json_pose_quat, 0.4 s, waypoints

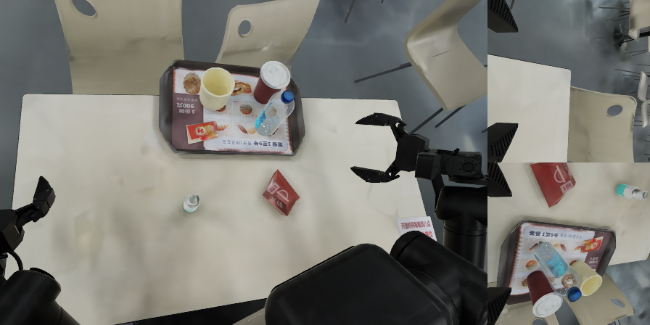R 276 -382 199, 56 43 -71, 83 -30 47, 108. L 482 349 119, 79 -21 -58, -25 -97 1, 108. Camera 203 137 859, 17 -34 -92, -40 -88 25
{"right": {"position": [0.276, -0.382, 0.199], "rotation": [0.014, 0.710, 0.593, 0.380], "gripper": 0.108}, "left": {"position": [0.482, 0.349, 0.119], "rotation": [0.063, 0.882, -0.111, 0.453], "gripper": 0.108}}

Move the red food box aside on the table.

{"right": {"position": [0.278, -0.348, 0.166], "rotation": [0.046, 0.560, 0.761, 0.324]}}
